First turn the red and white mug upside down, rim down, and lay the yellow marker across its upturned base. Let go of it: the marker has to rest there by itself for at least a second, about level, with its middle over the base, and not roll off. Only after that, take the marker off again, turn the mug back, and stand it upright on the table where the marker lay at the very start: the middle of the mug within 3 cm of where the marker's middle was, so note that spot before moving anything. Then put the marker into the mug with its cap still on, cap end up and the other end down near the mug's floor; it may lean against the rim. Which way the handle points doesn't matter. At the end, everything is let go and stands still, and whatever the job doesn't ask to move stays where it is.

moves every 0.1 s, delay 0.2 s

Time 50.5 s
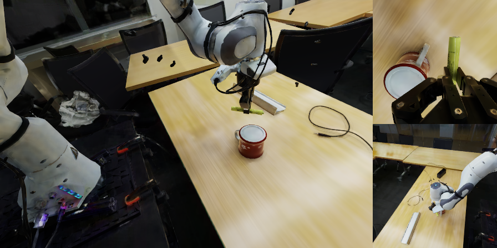C541 R540609381502600500547499588016e458470335

R509533531499518503490
R508542523499520503490
R507541516499517502490
R506543512500515502490
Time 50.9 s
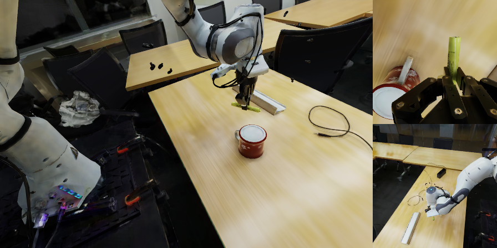C541 R542614392502600500563499577016e460477342

R507539510500512501490
R507536508501511501490
R507531508501509501490
R506528508501506501490
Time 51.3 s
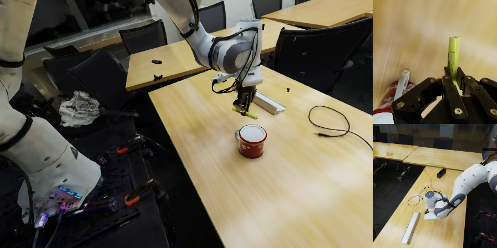C541 R542623393500600499574501567016e463483346

R506524508501503501490
R505522508
R505521508
R504519508
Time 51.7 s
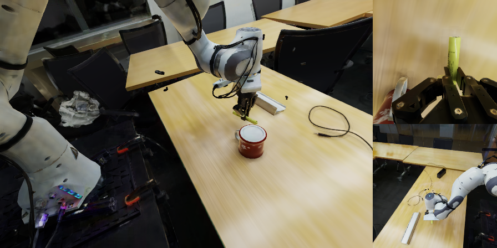C541 R542629393500600499577501564016e465488347

R504519508
R504519508
R504517508
R504515507
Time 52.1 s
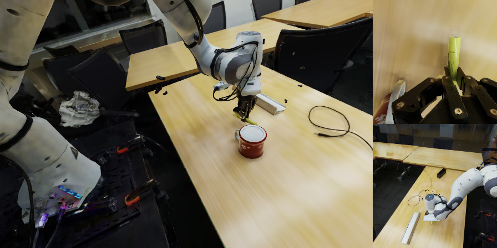C541 R542631393500600499577501563016e466490348

R504513507
R503511507
R503510507
R502509506
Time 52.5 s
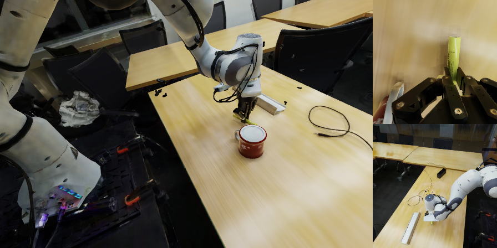C541 R543633393500600499577501563016e466491348

R502507504
R501504502
hold
R500499498
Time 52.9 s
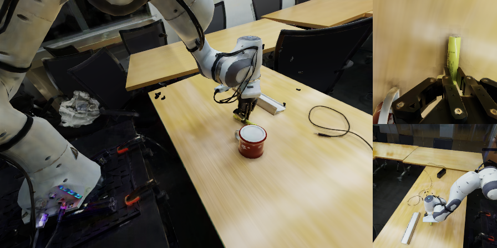C541 R543635395500600500578500562016e466494350

R499498498
R498498498
R498498499
R498498499
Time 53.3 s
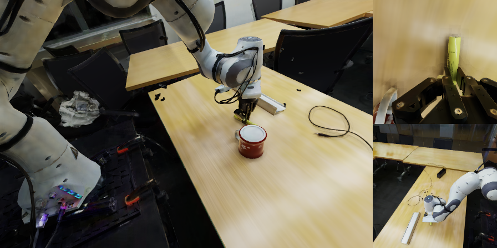C541 R544636395500600500578500562016e467494350

R498498499
R498498499
R498498499
R498498499
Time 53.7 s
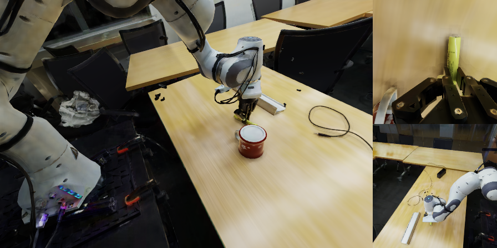C541 R544636395500600500578500563016e467494350

R499498499
R499497499500500500530
R499496499500500500530
R499487499500500500529
R498480499500500500519
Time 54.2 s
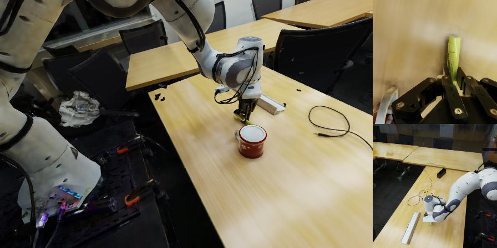C541 R544636395499600500578501563021e466494350

R493473495495501497510
R487470491491502493500
R482473488485503489500
R479476486480504486500
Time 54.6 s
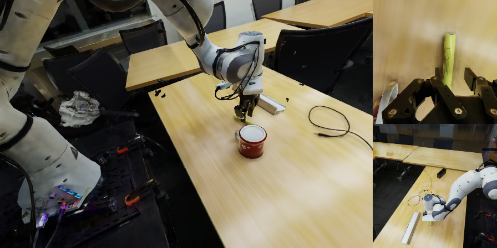C541 R545632395500600499578500563045e466492350

R478480487478504484500
R478483486478504483500
R479485484479504483500
R481486483479504483500
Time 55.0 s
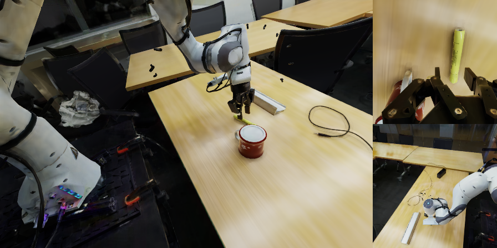C541 R540625392511597480579503561045e456484360

R482487482479504482500
R483487483479504482500
R483488484479503482500
R485491486479503482500
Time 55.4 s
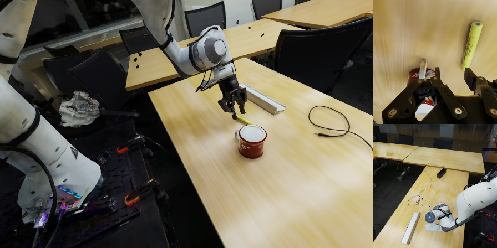C541 R535621388524588459582505558045e445482371

R487493487480502482500
R491496489482501483500
R495498491485500485500
R498499493488499488500
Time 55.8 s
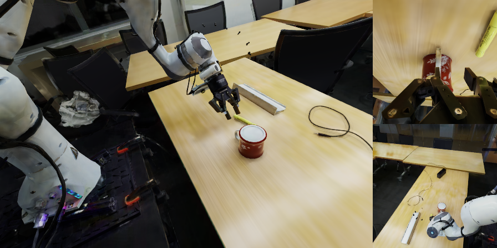C541 R529617384532575442584505554045e436483379

R500499494491499489500
R501498496492499490500
R501498497493499491500
R501498498493498491500
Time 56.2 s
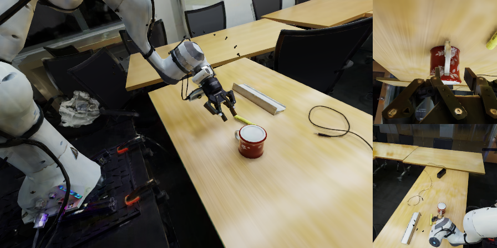C541 R525615381538562431586504551045e429487385

R502500500495498492500
R504501502497497493500
R506502503498497495500
R507502504499497496500
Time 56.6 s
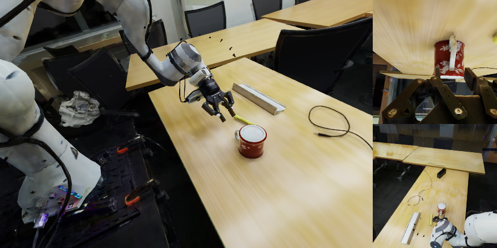C541 R523614379540556427587503550045e427489387

R507502504499497496500
R507503504499497496500
R506503504500498497500
R504504504
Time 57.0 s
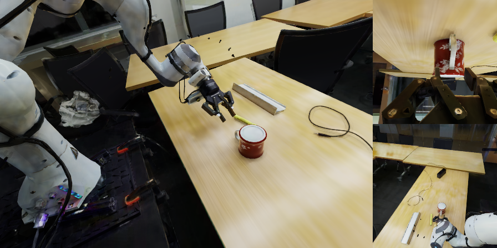C541 R523613379541554427586502550045e426489388

R503503504
R503502503
R502501502
hold
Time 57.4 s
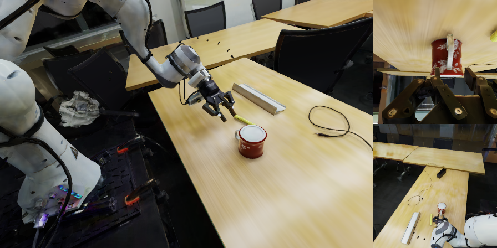C541 R524614379543553427586501551045e426490388

hold
hold
hold
hold
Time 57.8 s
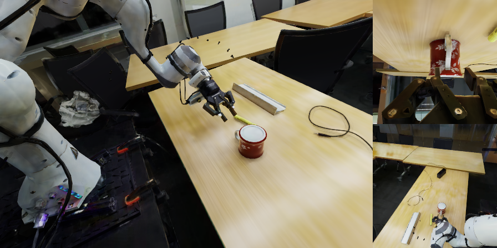C541 R525614380544553427586500552045e426491388

hold
R504508490500500500489
R509513483500500500489
R510514482500500500492
R511515480
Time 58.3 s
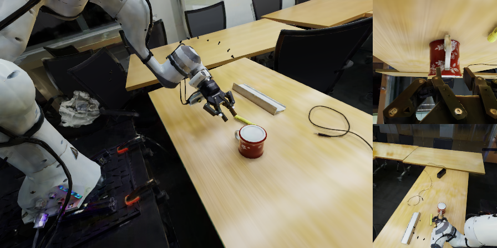C541 R525615380544553428585500552038e426491388

R510514482
R509512485
R507511487
R506509489
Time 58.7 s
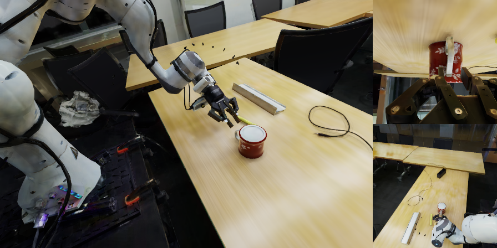C541 R529619374544553427585500552034e429494388

R505506493
R504505494
R505505495
R505506494
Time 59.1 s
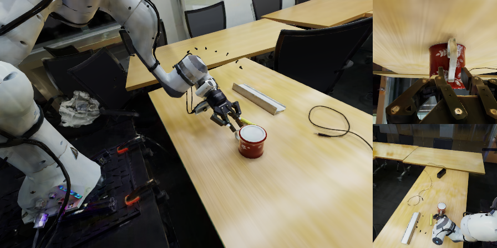C541 R530621371544553427585500552034e430496388

R506507493
R505506494
R504504496
R503502499
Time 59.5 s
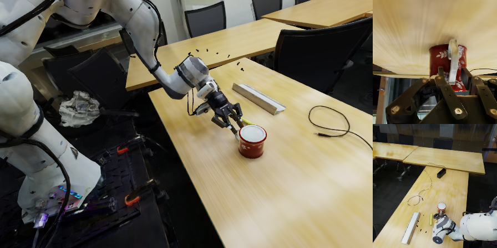C541 R531623369544553427585500552034e431497388

R503501500
R503501501
R502501501
hold
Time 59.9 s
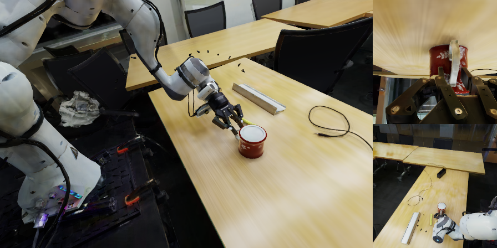C541 R532623368544553427585500552034e432497388

hold
hold
hold
hold
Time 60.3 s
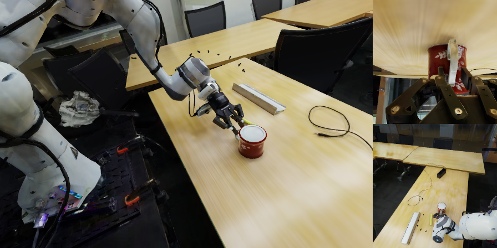C541 R532623368544553428585500552034e432498388

hold
R499500500500500501466
R499500500500500501466
R499500500500500501470
R499499500500500500480
R499499500500500500488
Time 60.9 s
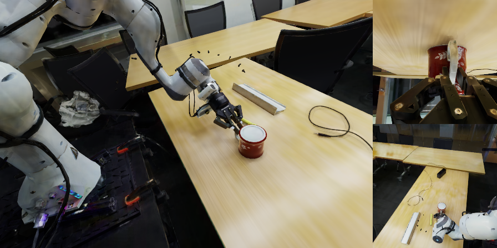C541 R532624368544553428585500552017e432498388

R499499500500500500488
R499489500500500500488
R499479500
R497461502503499503490
R494443503507498505490
R491438501513498509490
R488439498517498513490
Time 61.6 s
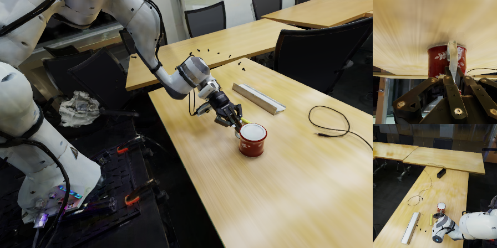C541 R533621370545554429585499553013e432495387

R485450494521498516490
R483460492522498518490
R481470492523498519490
R479477494524498519490
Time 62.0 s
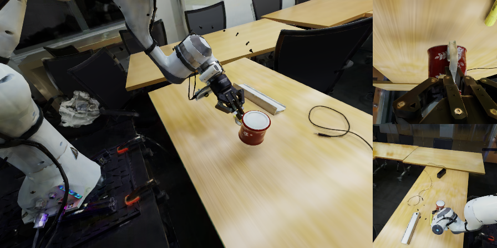C541 R534607372541568439584498554013e432478378

R480480496524498519490
R481482498524498519490
R483482498524498518490
R485483498524497517490
